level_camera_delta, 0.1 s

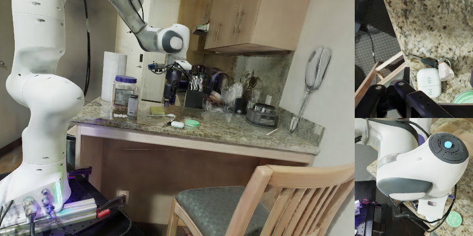R -6 219 996, -2 100 -1, 25 2 97, 73. Camera 319, 4 27 96, 99 -16 0

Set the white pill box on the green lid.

R536516495501490498499
